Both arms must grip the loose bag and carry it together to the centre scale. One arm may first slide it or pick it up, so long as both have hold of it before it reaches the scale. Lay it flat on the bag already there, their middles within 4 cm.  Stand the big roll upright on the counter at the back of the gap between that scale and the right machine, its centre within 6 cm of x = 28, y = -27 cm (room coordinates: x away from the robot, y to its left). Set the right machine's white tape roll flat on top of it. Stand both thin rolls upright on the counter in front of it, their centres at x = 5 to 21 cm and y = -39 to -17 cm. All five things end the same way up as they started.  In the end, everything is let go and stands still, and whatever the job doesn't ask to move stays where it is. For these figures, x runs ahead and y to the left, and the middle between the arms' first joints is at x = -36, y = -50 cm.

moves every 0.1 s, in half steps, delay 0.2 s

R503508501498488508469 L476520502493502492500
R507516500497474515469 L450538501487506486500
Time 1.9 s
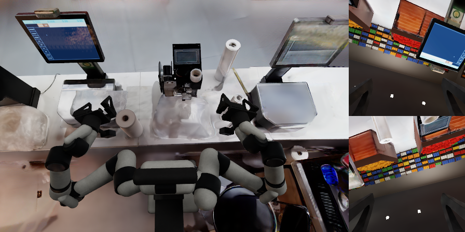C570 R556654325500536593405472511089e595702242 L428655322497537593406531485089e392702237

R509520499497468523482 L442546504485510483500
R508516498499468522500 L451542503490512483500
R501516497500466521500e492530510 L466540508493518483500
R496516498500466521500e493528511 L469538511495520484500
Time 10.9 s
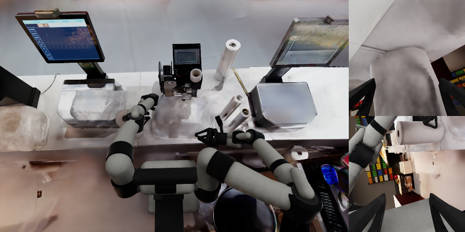C570 R526714302408535517534594493057e586637236 L438790344475577441571473435082e453694313

L504502500
L503502498
L503502498
hold
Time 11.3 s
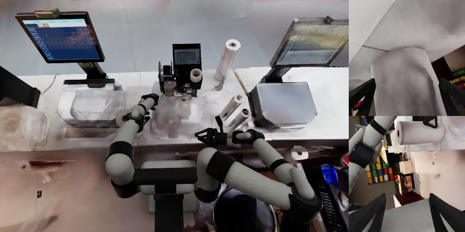C570 R526714302408535517534594493057e586637236 L439790345475577441570473434082e453694313

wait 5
L499500498
L498500497
L492500491
L487500489
L479496484
L481496479500500504500
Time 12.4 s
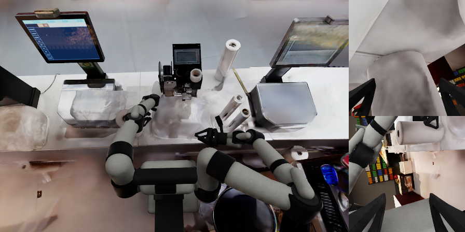C570 R526714302408535517534594493057e586637236 L440791343475577441568471433082e452694313

L487496473501504506500
L488496463501502506500
L489496458501500506500
L486498457501500506500e472486496
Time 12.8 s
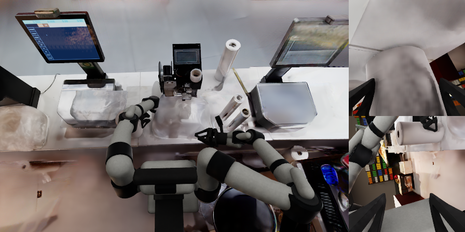C570 R526714302408535517534594493057e586637236 L439790340471577444566474430083e446692312

L485500455500502507500e474488495
L488500456499504505500
L485500455501512506500
L481500456502518508500
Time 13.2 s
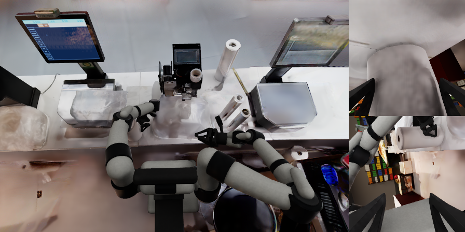C570 R526714302408535517534594493057e586637236 L438790334466578447563478426083e440689311

L481498456502518508500
L478500458502516508500
L478500462500512507500e483492494
L475500466500510507500e491492496
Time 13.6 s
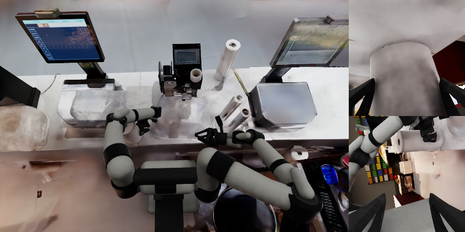C570 R526714302408535517534594493057e586637236 L437790329456579457552483416083e434688310

L479500473499506505500
L484500481499504505500
L484498484
L485498486
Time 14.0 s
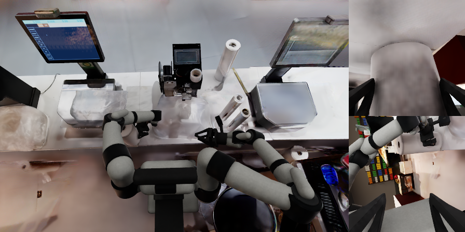C570 R526714302408535517534594493057e586637236 L436790325451579462545486412083e432687309

L485498486
L486498487
L486498487
L487500489
L489500490
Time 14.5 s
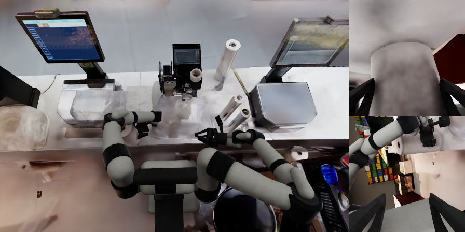C570 R526714302408535517534594493057e586637236 L435790325450578463544486411083e432687309

L493500492
L495500496
hold
hold
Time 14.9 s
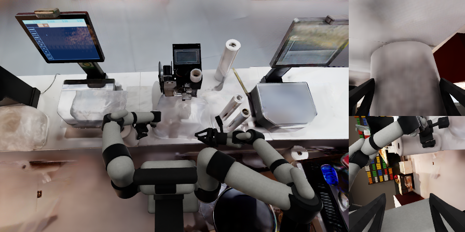C570 R526714302408535517534594493057e586637236 L434789324449577462545486412083e431687309

hold
L498500497500502500500
L495500496502506499500
L490500492504514500500
L488500491506518503500
L480500486509524504500
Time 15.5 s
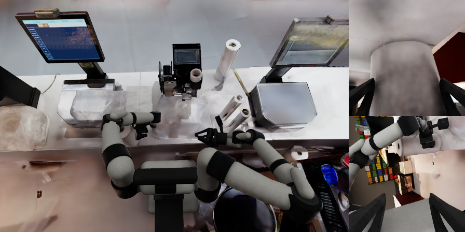C570 R526714302408535517534594493057e586637236 L433789323448577464543486411084e430687308

L478500485511530503500
L470500485512534505500e477488488
L469500486512534505500e480486489
L469498490513532502500
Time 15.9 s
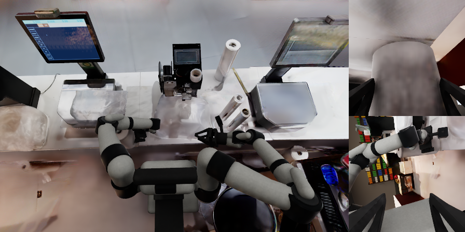C570 R526714302408535517534594493057e586637236 L431790318442578478525492404084e425687305

L472496496513530499500
L470496501512528500500
L467496503512526500500
L467496503511526498500
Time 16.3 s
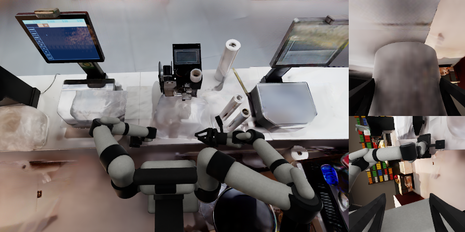C570 R526714302408535517534594493057e586637236 L425790314438578496504498400084e420685302

L466496506512526497500e485474490
L466496508511524498500e488474491
L467494510509520499500
L468494512509516499500
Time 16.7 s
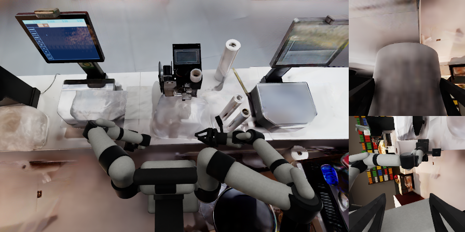C570 R526714302408535517534594493057e586637236 L418790311439578511486503401084e416682299

L469494511508514498500
L470494513508512498500
L473494513508510498500
L478494513506508499500
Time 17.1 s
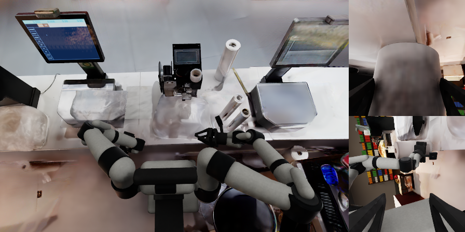C570 R526714302408535517534594493057e586637236 L412790310441578519476506403084e413679297

L482494513506508499500
L487494517507506500500
L490494515504504500500e486498487
L497496518e488498488
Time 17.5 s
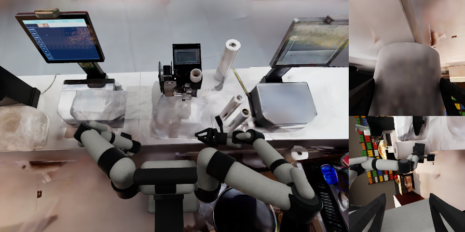C570 R526714302408535517534594493057e586637236 L408790309442578523472507404084e411677295

L497494518
L501494518
L501494518
L501496518
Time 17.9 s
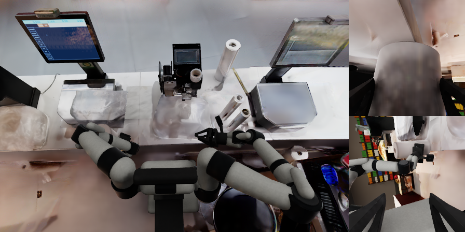C570 R526714302408535517534594493057e586637236 L406790309443578524470508405084e409677293

L502496515
L502496515
L501496513
L503496512
L502496511
L502498511
L502498511
L502498508
L505498504
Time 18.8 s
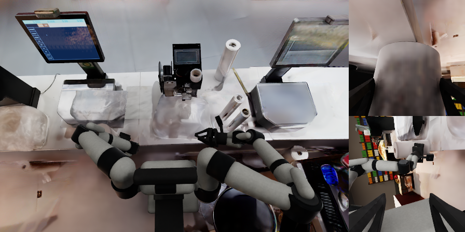C570 R526714302408535517534594493057e586637236 L406790310442578524471508405083e409677293

L505500504
L505500504
L504500502
L504500502
L504500502
L503500501
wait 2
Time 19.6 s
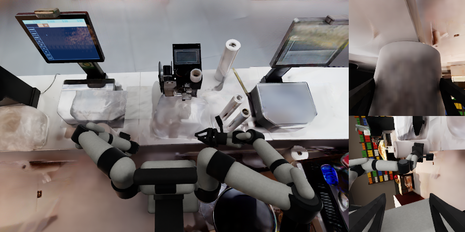C570 R526714302408535517534594493057e586637236 L406789310442578525471508405083e409677293

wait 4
L510498497
L513498495
L525492492
L535490489
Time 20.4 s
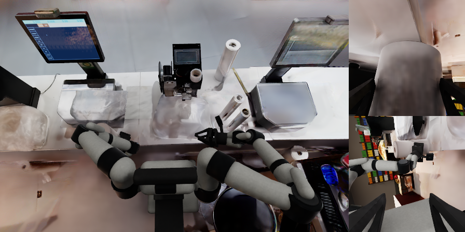C570 R526714302408535517534594493057e586637236 L407789311442578526470509405083e409676293

L560492511490506492500
L570496529482512485500
L577490557480518482500
L576490562478520483500
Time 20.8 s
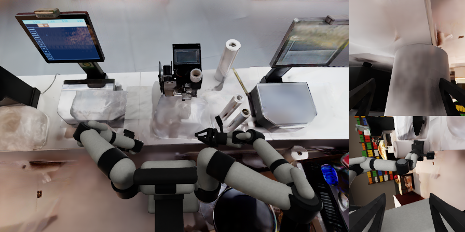C570 R526714302408535517534594493057e586637236 L415786316446579528467511406083e412674296

L573490569477520484500e521458508
L572490567477520484500e510472501
L560496560477518481500
L544500555477516484500
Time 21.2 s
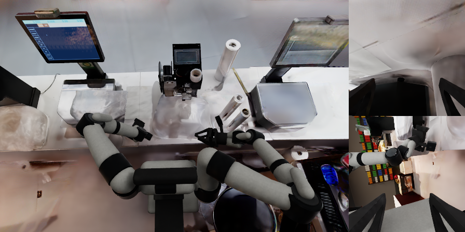C570 R526714302408535517534594493057e586637236 L433782332462589525453505412083e419664300

L536502558483532491500
L532506555489550497500e506506506
L515514545489560502500e497514502
L497522539490560503500
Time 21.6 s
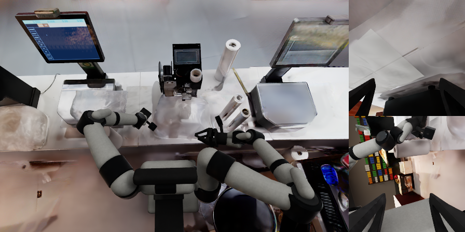C570 R526714302408535517534594493057e586637236 L443780349476594523436503423083e421660301

L480526537493560504500
L487526538492562502500
L497526530492558502500e505534513
L493526527492554502500e504538514
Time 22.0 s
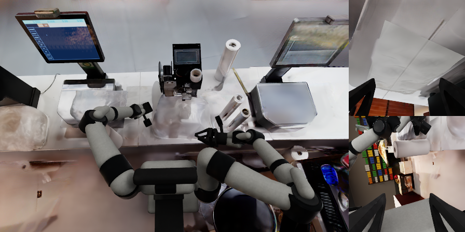C570 R526714302408535517534594493057e586637236 L444780363488594531409502460083e423662302

L492528518491542501500
L485526514495534503500
L499522503494524501500
L506522494493516500500
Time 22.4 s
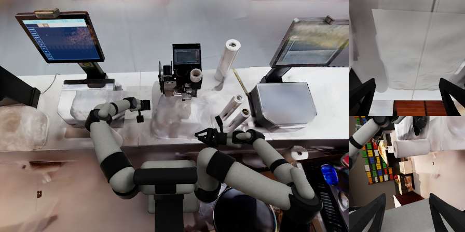C570 R526714302408535517534594493057e586637236 L442781372498594533400500495083e425667305

L501520486494506501500
L495518484494500501500
L497516483494498501500
L497516483494498501500
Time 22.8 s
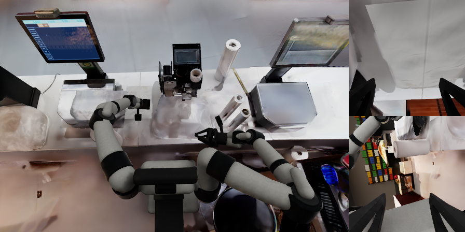C570 R526714302408535517534594493057e586637236 L443782374502594533400500506083e427669306

L497516483
L497516483
L499514487
L498508492
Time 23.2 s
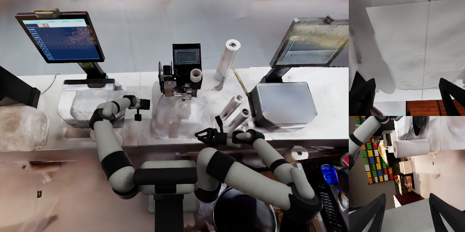C570 R526714302408535517534594493057e586637236 L443783373502595532400500506083e427669306

L497504495
L496502498
hold
L498506504501500502471
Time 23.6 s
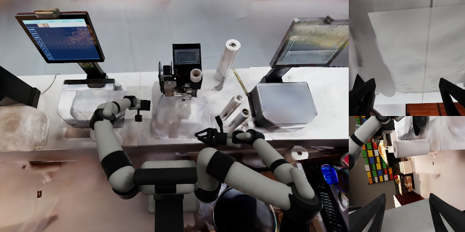C570 R526714302408535517534594493057e586637236 L443784372502595531400500506083e428670306

L496510509504498502471
L497520523506496503485
L499526533508494507500
Re503512489 L499536547512492509500
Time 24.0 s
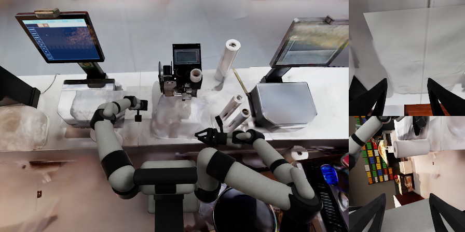C570 R526714302408535517534594493057e586637236 L442785373500595531400499504052e428671307

Re503514489 L506542554514492508500
L504544546513492506500
L505544536510494506500
L507534524506498503500
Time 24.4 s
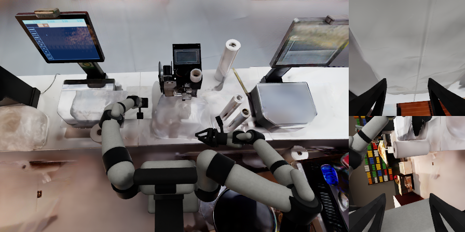C570 R527714302408535517535594493057e586638235 L440792382492592538400492497053e433680309

L508526514
L507516508
L507516500
Re501512490 L508512490
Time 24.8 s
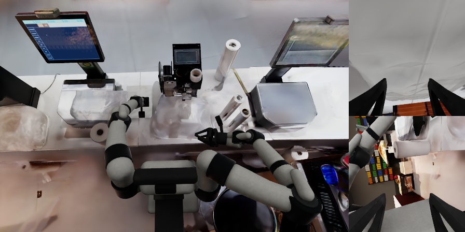C570 R526714302408535517534594493057e586639235 L439798388488590542401490494053e439688311

Re503512489 L510510481
R499496503 L513508467
L508508458
L506508443
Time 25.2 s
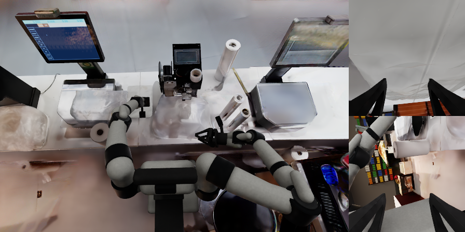C570 R527714302408535517535594493057e587640234 L441798387489590543401491495053e438688310

L503508433e445478481
L502508427e444480479
L498510425
L497506423
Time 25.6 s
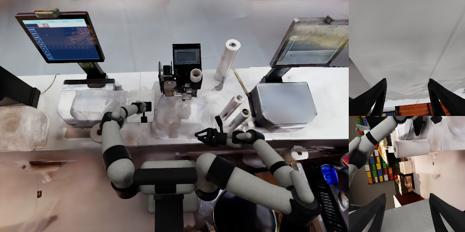C570 R526714302408535517534594493057e587640234 L445798377490590543400491496053e431683308

L497504423
R496510498 L494502427
R490518499500502500500 L495498431
R478536499501504497500 L495498429e455492471
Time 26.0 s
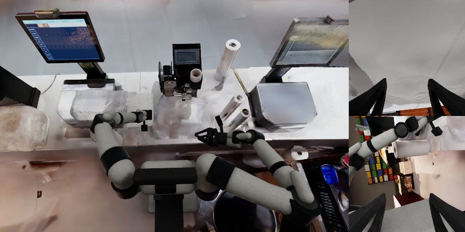C570 R526714302408535517534594493057e587640234 L446799362490590542400491496053e423679304

R467550496 L495498429e451496468
R450566490499502498500 L491500429
R444578491501504497500 L495498431
R437586488499504498500 L497498428
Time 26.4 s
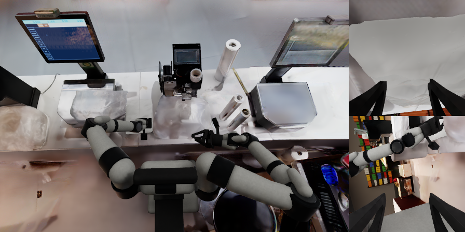C570 R522721302409536520535593492057e589643238 L446800347490590541401491496054e416678300

R436588489499502498500 L498496429e461504465
R432590486497502499500 L498498434e456510461
R435590487498504497500 L494502434
R434590485498504497500 L497500446
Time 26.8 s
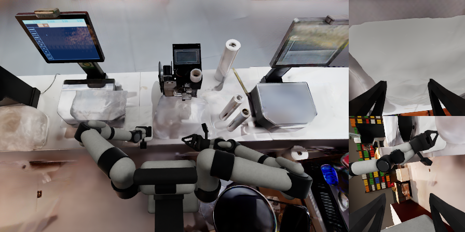C570 R510738301411538524536593490057e593652251 L446799333490590542401490497054e411677295

R434588485499504498500 L500498456
R434586483497504499500 L498496473e475508473
R434582483497504499500 L500498479e473512469
R434576483 L496492489
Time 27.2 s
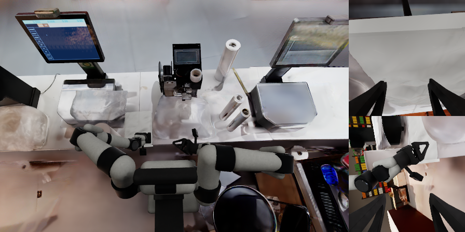C570 R498757300413541528539591488057e595671267 L446799323490590542401491496054e406678291

R435570484 L497484495
R441566486501502502500 L501466502
R443564485 L499450503
R442562483 L486436487491504496500e468444449
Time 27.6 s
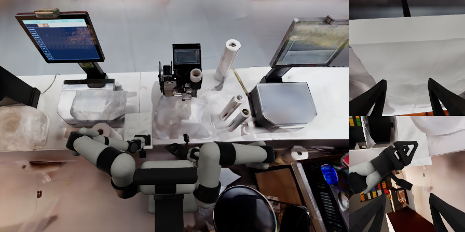C570 R487773297414542530540591486057e591691276 L446798320490591541401491495054e403678286

R440560484500502500500 L473432465480506493500e461432430
R444554487 L461432465482506492500
R447550485 L464434470483506491500
R460542491 L474442476486506492500
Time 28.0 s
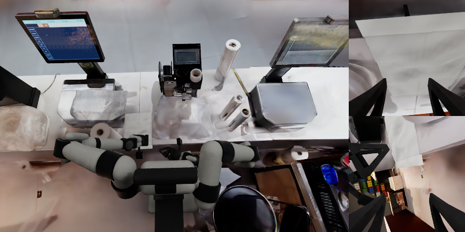C570 R477786294415543531540590484057e583708279 L443787315494594532400494500054e398667278

R466534494503502501500e474548483 L479454475487506494500
R475520496e483536482 L487468482493504495500e490480459
R483516491 L495478487495502496500e490490467
R492508493 L499490494
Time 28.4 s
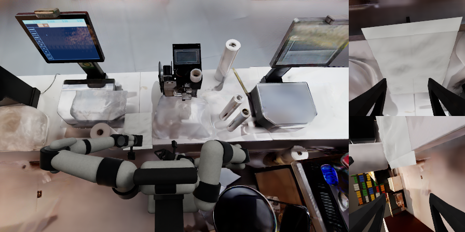C570 R469794293415543532540590485057e577718278 L438776310499597522400498505054e396657268

L501496497
R498496504 L505496501
L505496501
L505496501
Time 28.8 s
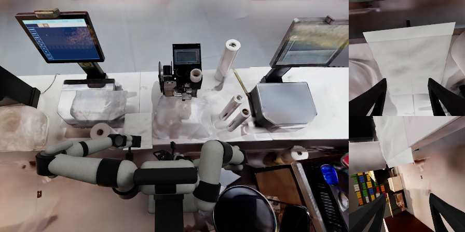C570 R468796292415543531540590484057e576720277 L437775308500598520400499505054e395656265

L504496502
L502498503
L502498503
hold
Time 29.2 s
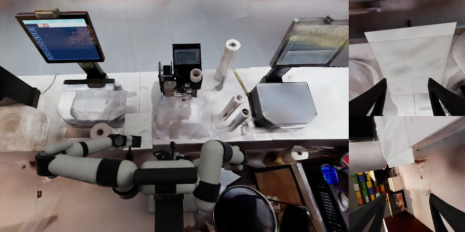C570 R468796292415543531540590485057e576720277 L437775308501598521400500506054e395656265

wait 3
L501506509503500501500
L503510517505498501500
L504524535510494506500
L504534551516492507500
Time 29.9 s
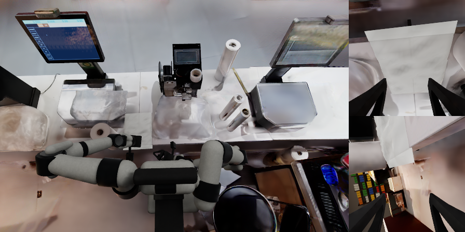C570 R468796292415543532540590485057e576721277 L438775309501598521400500506054e395657266

L507546568521490508500
L508556574523488512500
L511562570519490510500
L513566557513494506500e511580542
